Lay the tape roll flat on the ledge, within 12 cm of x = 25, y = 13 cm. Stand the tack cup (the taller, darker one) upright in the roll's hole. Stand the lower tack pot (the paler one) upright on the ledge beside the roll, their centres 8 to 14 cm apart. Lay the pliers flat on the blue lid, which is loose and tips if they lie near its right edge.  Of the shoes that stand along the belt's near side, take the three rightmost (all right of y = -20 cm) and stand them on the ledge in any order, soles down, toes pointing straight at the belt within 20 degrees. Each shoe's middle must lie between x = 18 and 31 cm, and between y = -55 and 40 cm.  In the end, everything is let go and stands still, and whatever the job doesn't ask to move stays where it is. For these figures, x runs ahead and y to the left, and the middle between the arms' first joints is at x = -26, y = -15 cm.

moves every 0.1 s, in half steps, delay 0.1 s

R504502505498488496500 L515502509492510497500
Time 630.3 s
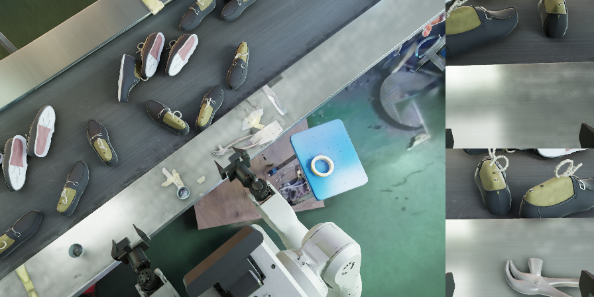C573 R505825343442536573579502562089e600817215 L411829268445538574580501559090e510817145

R505506514493474492500 L532506517485522493500
R510506523493466487491 L542502525481530493500
R517500533495466484491 L540498526479530494500
R506500528495464484490 L546500528479530494495
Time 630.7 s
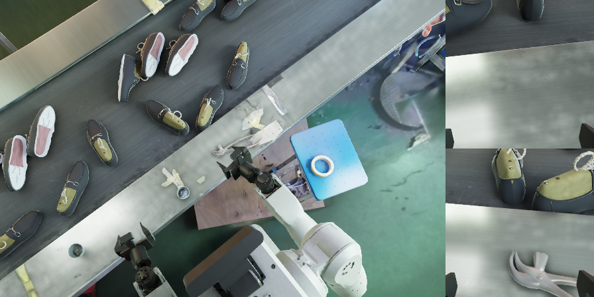C573 R507826344432542560567502575083e608817225 L417830272458548577588501547090e503817143

R508502526495464481495 L550502531479532494495
R510504526497464478493 L545502527481530495495
R514502528498466476500e568466628 L539500525481528498500
R512502530498466473493e566458637 L539502525481526498500
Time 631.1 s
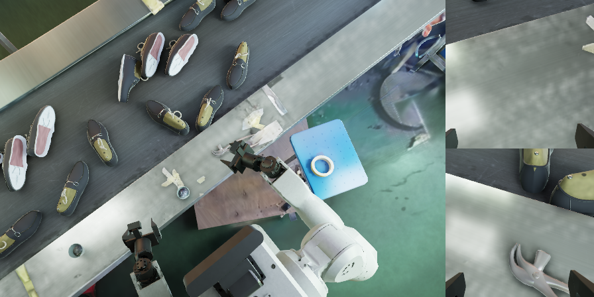C573 R507827346425552541547499588073e620814244 L427831278478561576596501527083e488819142

R512504530498464470500e563448644 L542504527481526498500
R512502530498462466494e558438651 L539506525484524501500
R510502523500474474500e542452613 L522502514489514501500
R514500528502474471500e538442618 L524508511483516502500e268426480
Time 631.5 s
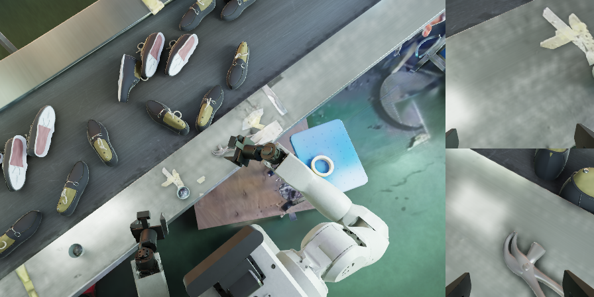C573 R509828349427564525529495595065e630807264 L436830284491566574599500513083e471818143

R514500528502472468500 L538512517479522501500e257416504
R512500530500470467500e525426631 L550512524476526502500e253410532
R513498533503472467500e520420631 L550514526475526503495e265408556
R515496537504472465500e512414628 L554518529474526505495e280408575
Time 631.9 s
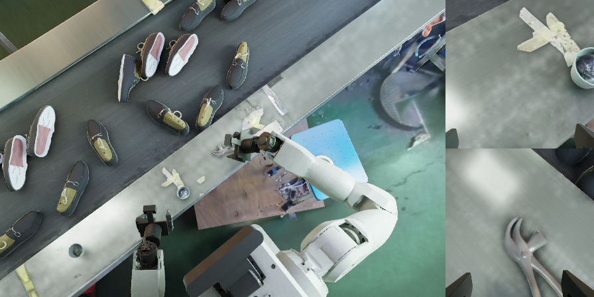C573 R510829350436576511511494599064e635797284 L443830288498570572600498504082e448812143

R516494535504472465495e503416621 L558520530474524505500e299410590
R515492537504474468495e496420610 L562522530474522505500e321416602
R512488537506486479500e494444574 L547520521478518506500e345420590
R509488535506486479500e489450567 L544520521480516507500e372434588
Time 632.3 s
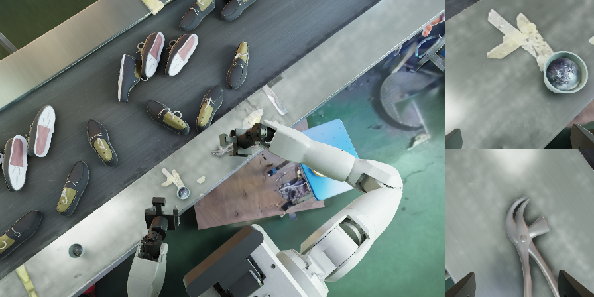C573 R512830352450587501492494599059e636785302 L451830293505574567600498495077e430806150

R509494527503484477500 L541520522481512505500e394444585
R507500518502488481500 L529516518485510506500e411450573
R502486530505488484500 L527512518488506506500e429458566
R506486532505486481500 L519508517491504505500e444466556
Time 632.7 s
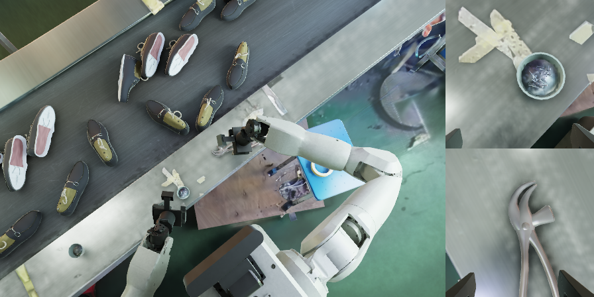C573 R513831353462592497481496598059e634778312 L457832295508578562599498489077e419801160

R504490528502488484500 L512504514495502504500e457472543
R502490527504490485500 L507500513
R502490527505488484500 L503500510
R502490524503488482500 L505506504e477480517
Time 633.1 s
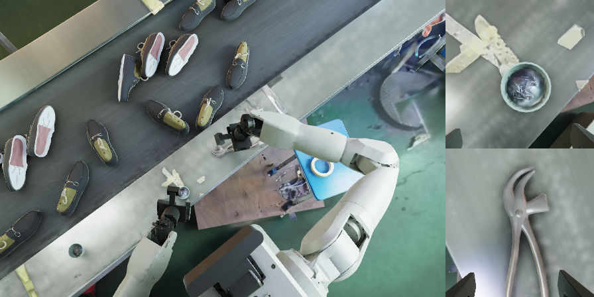C573 R515831355473596494471498596059e630774319 L460832299508580559599499487077e412797168

R499488527505488484500 L514510501497502500500e470474522
R499488527505488484500 L512504504
R498490522503492490500 L487492513
R494490518 L493502502e481482508
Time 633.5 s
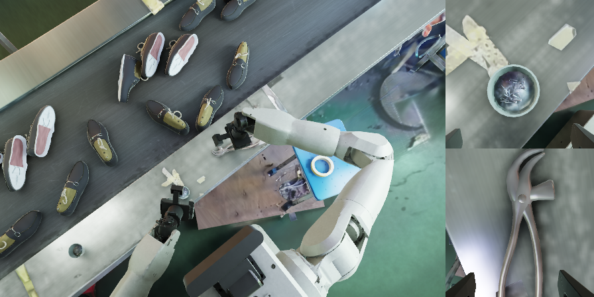C573 R516831357486599493462502593059e626771324 L463833300509581558599499486077e409794171

R495492514 L501508493e483482502
R499498507 L501506493
R501498506 L486498499
R499498504 L494504495
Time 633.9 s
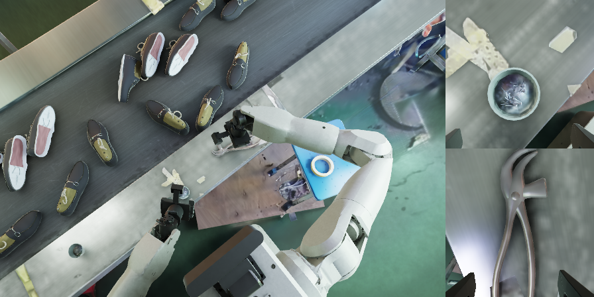C573 R516830359487599494462501592059e625770325 L464833300509581558599499486077e407793173

R499500504 L499506494
L501504496
L502502497
hold
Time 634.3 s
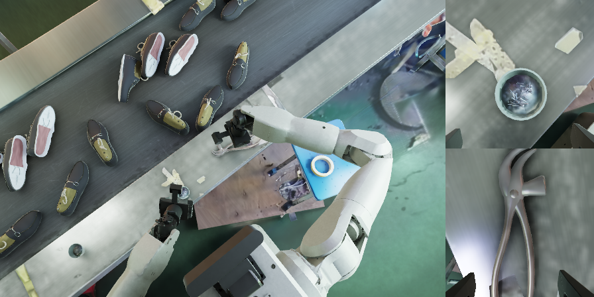C573 R516831359487599494462501593059e625770325 L463833300508581559599500487077e407793173

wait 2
R496518499 L504516511
R492536497 L510534520
R488550496 L509542527e493496538
R484554488 L518534532e489492544
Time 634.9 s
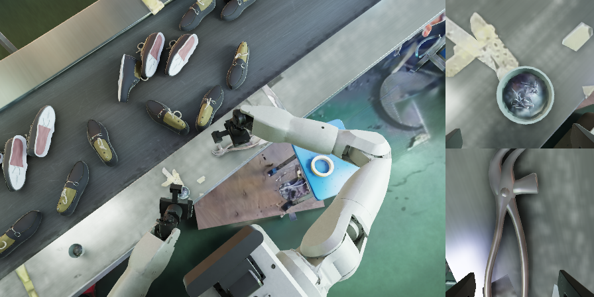C573 R515833361487599495463499593059e624772325 L463839301507581558599501488077e407793174

R488554486 L504520534
R491546488 L493510538
R493536492 L502516524
R494532495 L507518518e488486529
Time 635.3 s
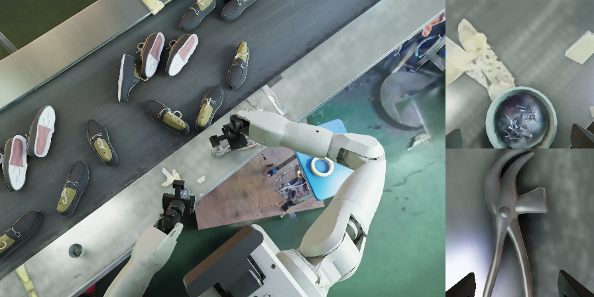C573 R513842360487599495462500593059e621776323 L463843306507581559599501488077e406792180

R495528496 L510516513e482480529
R496526495e491526485 L501508518
R498524493e494524485 L489488524506498502461
R497524488 L499492512503500500461
